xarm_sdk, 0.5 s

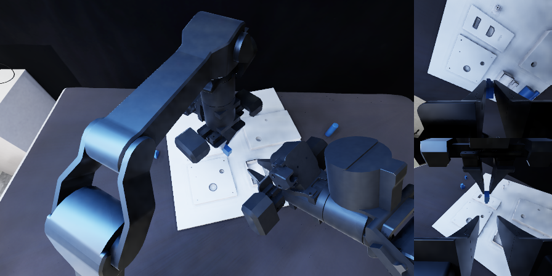R 285 -5 160, 59 59 -55, 70 -71 0, 25. L 353 63 133, -8 -8 -99, 70 -71 0, 9. Camera 118 70 538, 52 6 -85, 5 -100 -4
right.set_servo_cartesian([285.0, -4.8, 159.5, -179.8, -56.5, 44.4])
right.set_gripper_position(248)
left.set_servo_cartesian([352.7, 62.8, 133.0, -180.0, 6.2, 44.8])
left.set_gripper_position(88)

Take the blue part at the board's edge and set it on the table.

right.set_servo_cartesian([284.9, -4.7, 159.5, -179.9, -56.5, 44.6])
right.set_gripper_position(249)
left.set_servo_cartesian([381.2, 114.1, 118.0, -180.4, 5.3, 36.1])
left.set_gripper_position(30)
